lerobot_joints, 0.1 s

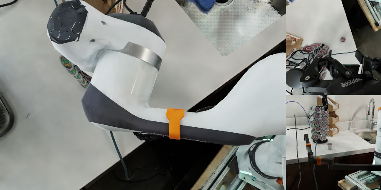R joints 36 -2 -16 -106 -6 96 -34, 494 144 330, -11 -13 -99, -80 60 1, 72. Camera 326 263 1029, 14 -17 -98, -77 -64 0
{"j1.pos": 35.7, "j2.pos": -2.1, "j3.pos": -16.5, "j4.pos": -105.7, "j5.pos": -6.1, "j6.pos": 96.1, "j7.pos": -33.6, "grip.pos": 82}

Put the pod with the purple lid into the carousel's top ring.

{"j1.pos": 36.6, "j2.pos": -6.2, "j3.pos": -14.8, "j4.pos": -115.4, "j5.pos": -8.1, "j6.pos": 101.5, "j7.pos": -31.1, "grip.pos": 82}
